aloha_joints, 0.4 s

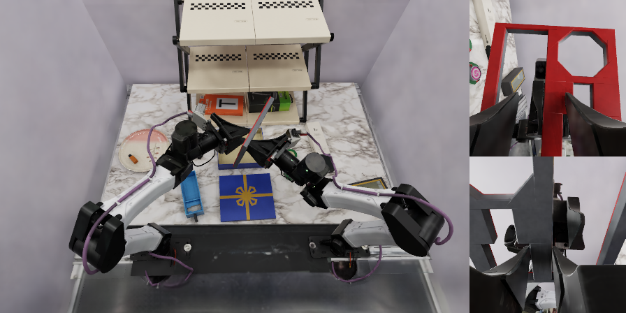R joints 45 73 26 59 -4 91, 244 4 280, 64 74 21, 14 17 -98, 23. L joints -31 69 44 19 23 -79, 283 23 275, 59 -80 -11, -8 -19 98, 52. Camera -179 54 929, 51 -1 -86, -1 -100 0
[-0.544, 1.198, 0.760, 0.339, 0.393, -1.371, 0.63, 0.782, 1.279, 0.460, 1.038, -0.070, 1.584, 0.28]

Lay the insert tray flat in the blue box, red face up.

[-0.570, 1.234, 0.803, 0.376, 0.395, -1.367, 0.63, 0.779, 1.277, 0.467, 1.016, -0.099, 1.578, 0.09]
